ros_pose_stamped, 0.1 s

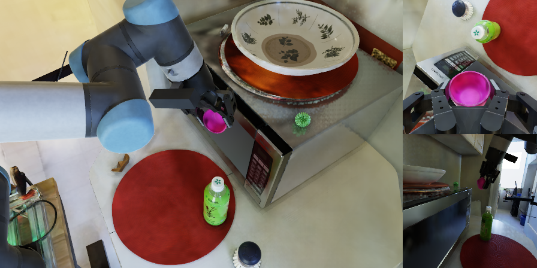R 554 7 343, 34 -22 -91, -57 73 -39, 55. Camera 321 -359 850, 29 54 -79, 88 -47 0
pose: {position: {x: 0.5537, y: 0.0066, z: 0.3435}, orientation: {x: -0.329, y: 0.921, z: -0.165, w: 0.124}}
gripper: {position: 0.0547}

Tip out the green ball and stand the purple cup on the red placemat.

pose: {position: {x: 0.5024, y: 0.0211, z: 0.2857}, orientation: {x: -0.404, y: 0.889, z: -0.213, w: -0.005}}
gripper: {position: 0.0147}
